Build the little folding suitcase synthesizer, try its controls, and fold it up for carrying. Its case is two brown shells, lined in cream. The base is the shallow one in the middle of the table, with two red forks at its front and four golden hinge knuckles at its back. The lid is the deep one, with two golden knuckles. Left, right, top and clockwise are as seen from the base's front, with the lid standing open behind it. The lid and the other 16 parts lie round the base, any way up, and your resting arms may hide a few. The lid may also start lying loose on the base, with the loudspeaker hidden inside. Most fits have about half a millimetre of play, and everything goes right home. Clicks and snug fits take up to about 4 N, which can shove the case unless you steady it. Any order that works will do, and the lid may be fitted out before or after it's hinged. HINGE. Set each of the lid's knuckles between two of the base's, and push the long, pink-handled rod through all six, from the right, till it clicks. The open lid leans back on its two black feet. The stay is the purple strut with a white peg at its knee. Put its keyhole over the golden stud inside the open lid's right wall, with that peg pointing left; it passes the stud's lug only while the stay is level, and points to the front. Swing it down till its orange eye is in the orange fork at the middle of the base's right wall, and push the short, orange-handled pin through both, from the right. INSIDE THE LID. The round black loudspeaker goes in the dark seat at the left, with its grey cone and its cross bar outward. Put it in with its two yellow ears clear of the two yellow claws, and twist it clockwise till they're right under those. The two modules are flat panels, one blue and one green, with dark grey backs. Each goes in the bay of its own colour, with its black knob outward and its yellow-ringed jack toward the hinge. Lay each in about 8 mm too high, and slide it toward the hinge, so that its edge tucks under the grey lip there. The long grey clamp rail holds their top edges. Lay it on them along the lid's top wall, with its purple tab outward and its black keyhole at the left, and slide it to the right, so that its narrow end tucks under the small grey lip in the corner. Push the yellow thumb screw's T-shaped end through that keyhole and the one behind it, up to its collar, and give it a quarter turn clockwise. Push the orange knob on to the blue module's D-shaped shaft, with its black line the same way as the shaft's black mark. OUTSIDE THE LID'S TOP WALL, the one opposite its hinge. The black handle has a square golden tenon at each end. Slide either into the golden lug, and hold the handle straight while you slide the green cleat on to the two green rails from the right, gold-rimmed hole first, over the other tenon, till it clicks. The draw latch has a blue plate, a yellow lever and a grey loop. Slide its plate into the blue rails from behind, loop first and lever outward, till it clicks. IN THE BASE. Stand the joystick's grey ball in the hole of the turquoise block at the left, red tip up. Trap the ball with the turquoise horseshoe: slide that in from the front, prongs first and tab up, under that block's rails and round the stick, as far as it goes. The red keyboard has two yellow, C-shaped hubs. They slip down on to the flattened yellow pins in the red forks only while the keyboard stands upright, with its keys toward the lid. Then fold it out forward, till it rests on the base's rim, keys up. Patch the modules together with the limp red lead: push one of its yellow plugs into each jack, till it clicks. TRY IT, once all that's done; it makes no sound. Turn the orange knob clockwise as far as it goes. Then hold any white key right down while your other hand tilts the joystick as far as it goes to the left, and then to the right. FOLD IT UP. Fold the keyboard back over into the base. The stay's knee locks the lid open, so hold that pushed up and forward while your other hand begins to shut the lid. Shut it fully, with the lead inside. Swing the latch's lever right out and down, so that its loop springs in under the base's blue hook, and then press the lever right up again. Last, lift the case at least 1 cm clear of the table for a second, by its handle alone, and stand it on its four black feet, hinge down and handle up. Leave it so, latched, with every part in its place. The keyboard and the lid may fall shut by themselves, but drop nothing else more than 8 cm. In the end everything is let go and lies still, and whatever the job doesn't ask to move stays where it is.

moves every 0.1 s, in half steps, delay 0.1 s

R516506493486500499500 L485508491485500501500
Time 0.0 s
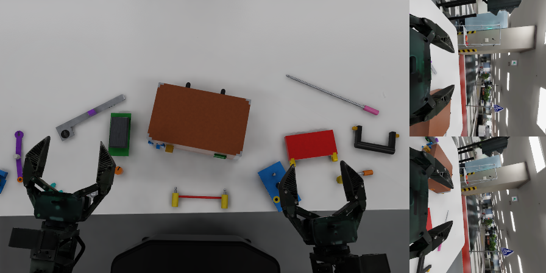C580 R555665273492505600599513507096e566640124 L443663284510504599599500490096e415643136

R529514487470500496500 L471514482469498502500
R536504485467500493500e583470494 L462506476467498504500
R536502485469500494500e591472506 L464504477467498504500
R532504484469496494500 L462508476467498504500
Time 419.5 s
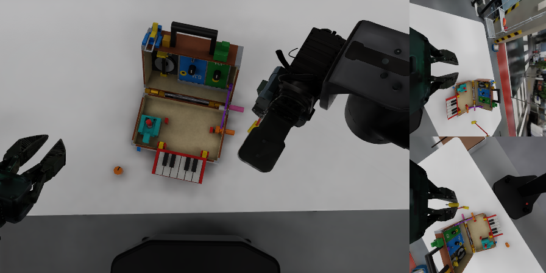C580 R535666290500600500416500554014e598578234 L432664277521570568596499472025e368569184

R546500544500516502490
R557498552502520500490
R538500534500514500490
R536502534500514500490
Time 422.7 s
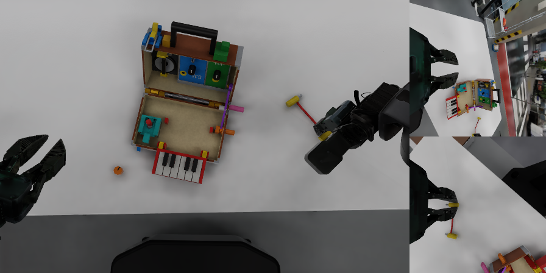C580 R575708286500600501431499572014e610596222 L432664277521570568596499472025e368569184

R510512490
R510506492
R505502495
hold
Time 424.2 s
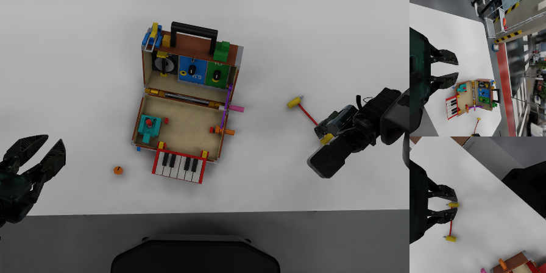C580 R576709285500600501431500572025e611597221 L432664277521570568596499472025e368569184

hold
hold
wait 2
R500480500 L529498506502504500500
R500458500502502502500 L559494512502510498500
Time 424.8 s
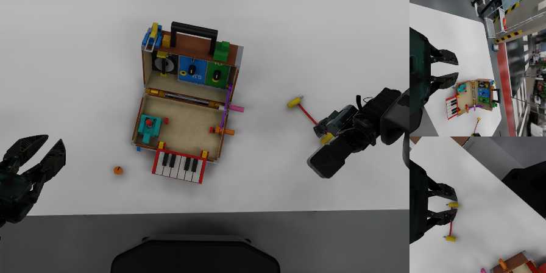C580 R576709284500600500431500572029e611596221 L432665277520570568596500472025e367571184

R497446505 L578488516505514495500
R497464505 L550488514505508495500
R495484505507510505500 L550496514503506495500
R496496499511518508500 L560504516505510497500
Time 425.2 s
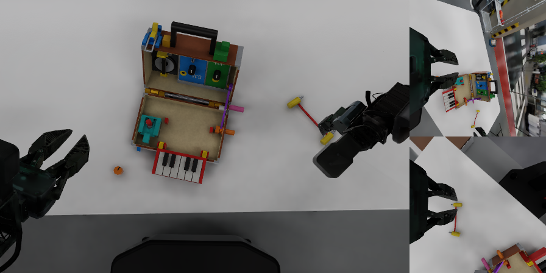C580 R576701285498600502432497574029e614593218 L444664279526568568594499465025e367585186

R497498495510520510500 L578500519505512495500
R495498495505512507500 L548496516505506497500
R496498497505514507500 L549498518505506495500
R496500499508518510500 L560512516505510497500
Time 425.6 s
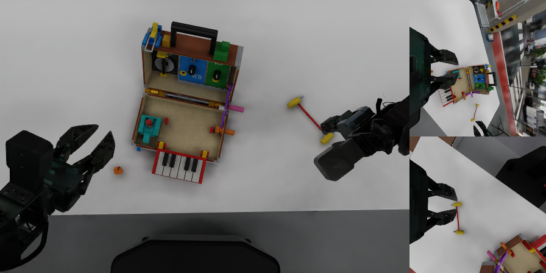C580 R576701285494599509442489581029e617593213 L455665282532566568591499458025e370606188

R497502495510520510500 L577514515503512495500
R497502495505512505500 L549506510501508496500
R495502495505512507500 L547508511503508496500
R496500499508518510500 L558516516505510497500
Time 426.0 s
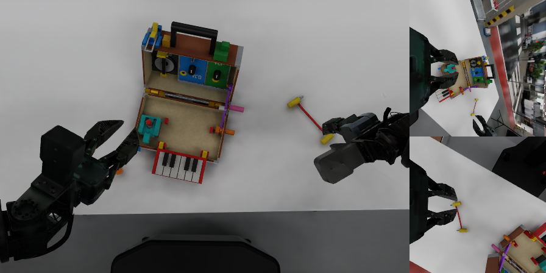C580 R575701285489598517454480586029e620594208 L467667285538563567588499452025e377620194

R499502494510520510500 L575524511501512496500
R497502495507512505500 L549514508500506498500
R497502495505512505500 L549512510503506496500e534538515
R496500499508518510500 L558520514505510497500
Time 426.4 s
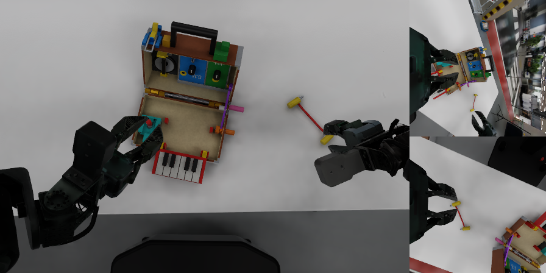C580 R575701284486596524465472589029e622594204 L478670288543561566585499447025e384628198

R499502496508520510500 L574526508501512496500
R499502496505512507500 L546516505500508498500
R495502495505512507500 L547512507503508496500
R498500498509518508500 L558518514503510496500
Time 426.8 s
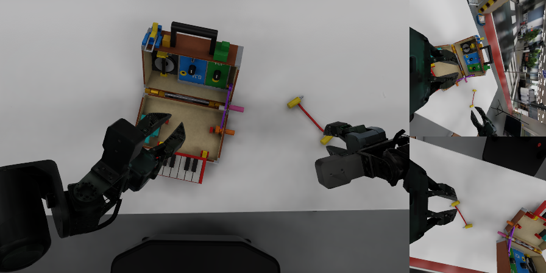C580 R575702284483594530476466591029e623595201 L488674289548560564581498441025e390634202

R497502495510520510500 L575524511501512496500
R497502495505512507500 L547514509502506498500
R499502496505512505500 L547516507502506498500
R498500500509518508500 L559520512503510496500
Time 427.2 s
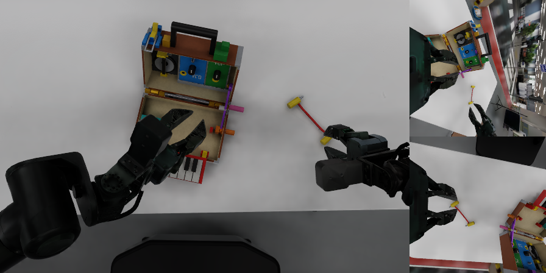C580 R574702284482591538489460591029e624595198 L499678292553558562577498437025e397638206

R497504493508520510500 L573524510503512496500
R497502495505512507500 L545516509502508498500
R497502495507512507500 L549514508501508496500
R498500500511518508500 L558520516503508496500
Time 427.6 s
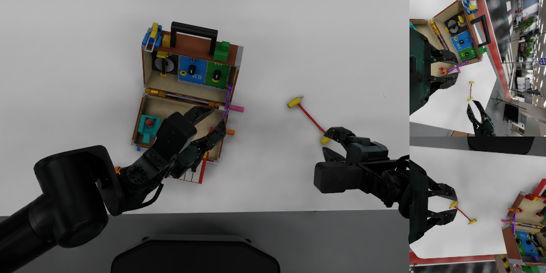C580 R574701284482586547503453588029e625596196 L511682294558556559572498431025e405641210

R499506494508520510500 L573526510503512496500
R497502495505510507500 L546518505502508498500
R501502496505512505500 L543518509502506498500e537514507
R498500500509518508500 L557524513503508496500e547516511
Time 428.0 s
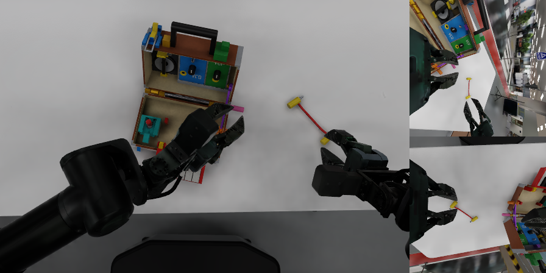C580 R574702283482583553514449585029e625596195 L520686296562554557568499427025e411643213

R497504495508518510500 L571532510501510496500
R499504496505512507500 L544524507502508498500
R499504496505512507500 L541522508502506498500
R498500500509518508500 L551534512502508498500
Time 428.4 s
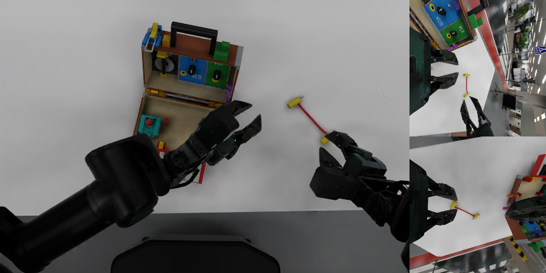C580 R574702283484579559527446580029e625597194 L531692298566552554564499423025e420645216

R497504495510520510500e500516490 L566540509503510496500
R495504495505512507500e500514492 L542528506502506498500
R495504495505512507500 L538530505500506500500
R498500502509516508500 L545532511502508498500
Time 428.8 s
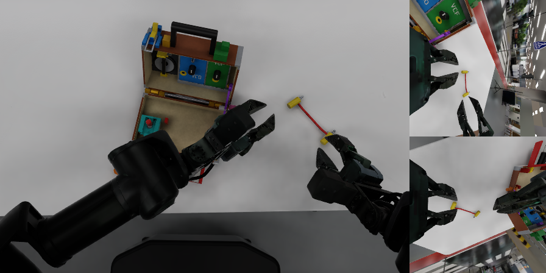C580 R574703283487574566539443572029e625599192 L540698300570550551559499420025e428645218

R495506495507514507500 L549534508502508498500
R495504497505510507500 L538532505502506498500
R496502497503506505500 L524516505
R498502500507516507500 L510506502
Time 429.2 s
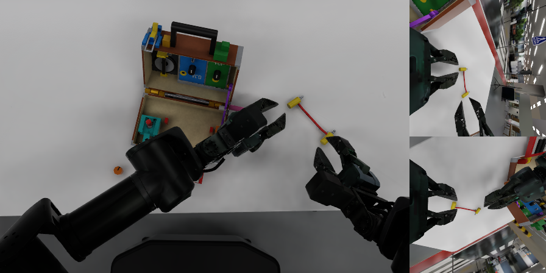C580 R573703282490570571548441565029e625601192 L548705302573549548556500417025e436645220

R496504497512528513500 L506498501
R493508495515530515500 L504496499e498490512
R495510495515528517500 L504496499e495490513
R497512493513530517500
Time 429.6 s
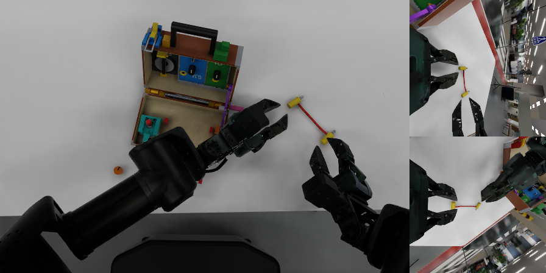C580 R573702282499561579567441546029e623605193 L549705302573548548555499417025e437645221

R497510493513530515500
R493510495513530515500
R495510495513530515500
R495510495515530515500
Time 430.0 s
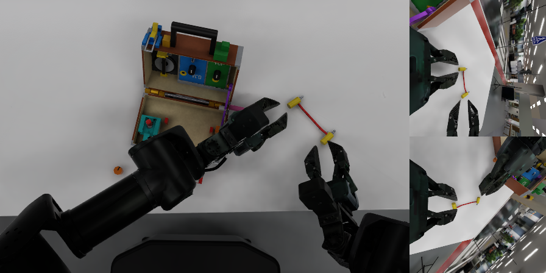C580 R572703281512552585581446522029e620612194 L549705302573548548555500417025e437644222

R495512493515530517500
R495512493513530517500
R497510493513530515500 Le495490513
R495508495515530515500e470556488 Le495490513
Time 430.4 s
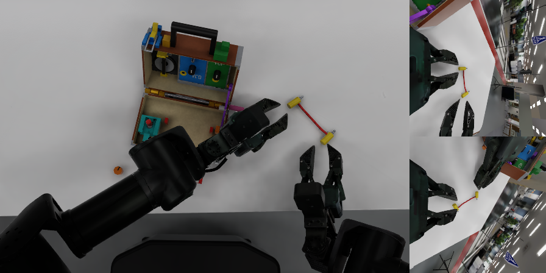C580 R572704280525544586589454497029e615621194 L550704302573548548556499417025e437644222

R495510495515530517500e467558483
R497512493515532517500
R497510495515532515500
R495510495513530515500
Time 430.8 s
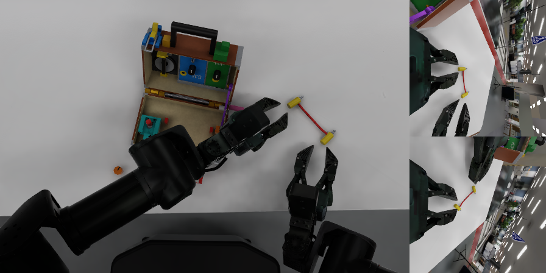C580 R572705279538538584590465475029e609631192 L549704302573548548555500417025e436643223

R496508497515530515500
R496506497515530515500e451556472
R497508495515532517500e444556464
R504510491515534517500
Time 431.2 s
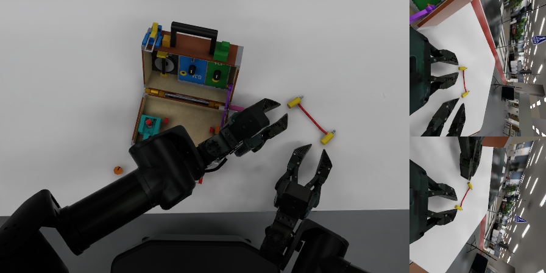C580 R570705279552533579586480452029e600641190 L549704302573548548555500417025e436643223

R501510494515532515500 Le498490512
R499510494513532515500 Le496490511
R502512490513534517500
R504510493508522512500
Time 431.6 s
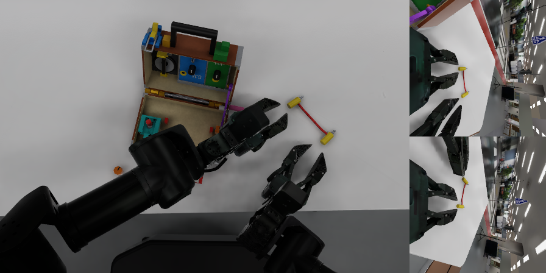C580 R570706278566531568572498431029e587651183 L549704302573548549555500417025e436642224

R503508495501508504500
R504502499
hold
hold
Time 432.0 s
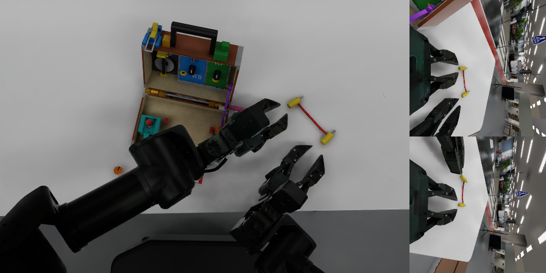C580 R570707277568532566570500428029e582653182 L549705302573548548555500417025e436642224

hold
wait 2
R510506510 L511508508
R519510518 L520514514498498502500
R522508521e482508488 L527514509
